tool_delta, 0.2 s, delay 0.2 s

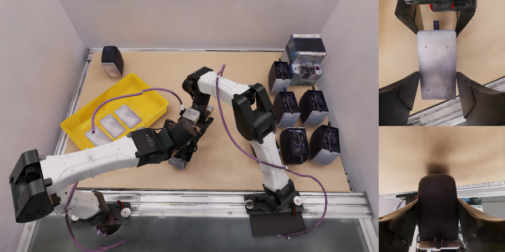R -7 780 370, -20 87 -46, 91 -1 -42, 61. L -36 709 305, 27 77 58, 90 1 -43, 60. Camera 842, -1 88 47, 100 1 0

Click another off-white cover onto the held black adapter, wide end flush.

R499500500500499500479 L484494505503495503480
